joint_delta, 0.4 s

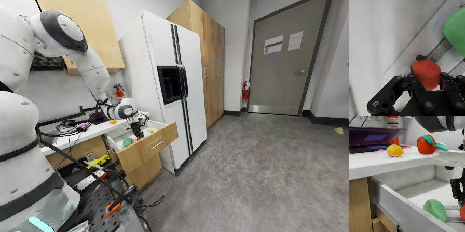R joints 41 31 -5 -133 9 164 24, 420 292 63, 1 0 -100, -7 100 0, 39. Camera 193 -447 452, 62 72 -31, 72 -68 -15

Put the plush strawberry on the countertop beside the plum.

R519413476475480439516461
